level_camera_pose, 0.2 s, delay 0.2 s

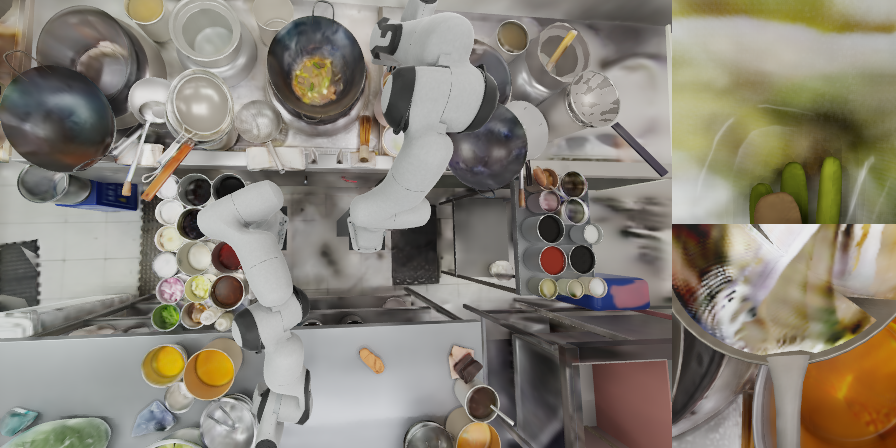R 300 813 701, 0 100 5, 100 0 -2, 11. L -166 1015 -660, -1 100 0, -93 -2 37, 26. Camera 1053, 8 99 7, 100 -8 0
R575703425500600505600500498011 L459754085499600500407498537026

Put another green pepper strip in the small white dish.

R575703425500600505600500498000 L459735085499600500407499536026
